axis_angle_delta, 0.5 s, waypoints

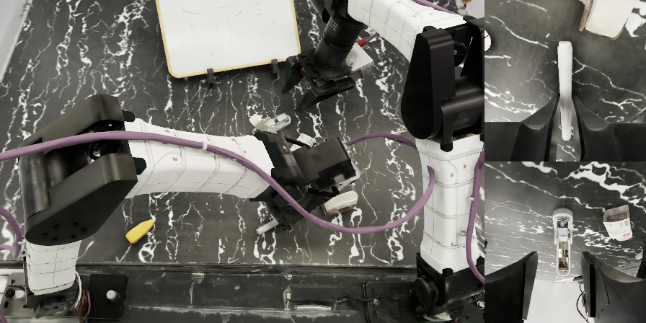R 381 -96 69, -13 22 -97, -86 -50 0, 49. L 152 -76 17, 21 -28 -94, -85 -53 -3, 12. Camera -108 7 707, 47 0 -88, 2 -100 1

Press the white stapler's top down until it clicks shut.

right position: 0.0 0.0 0.0; gripper: 5.0
left position: 0.5 0.7 0.3; rotation: -0.01 0.00 1.00 13.3; gripper: 0.7
